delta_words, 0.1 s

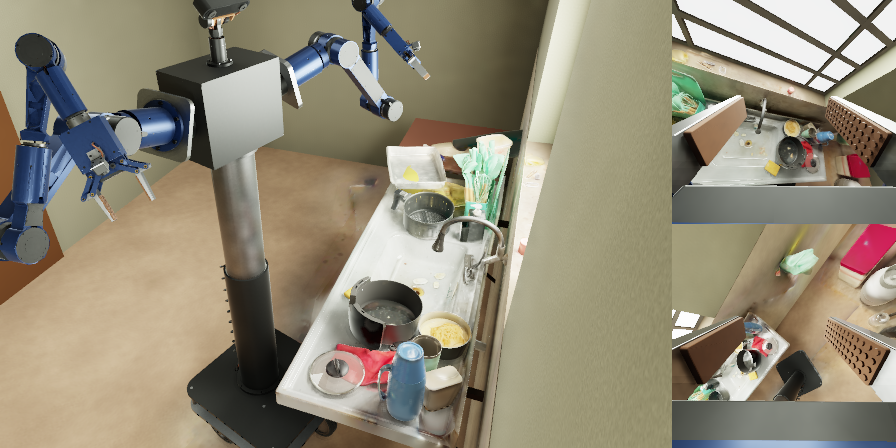R -391 531 825, 46 83 -31, -88 37 -31, 75. L 290 525 1600, 64 60 -48, -28 -40 -87, 75. Base. Camera 1397, 0 56 83, 100 0 0

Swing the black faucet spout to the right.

L right 0 tipaway 0 B509497498
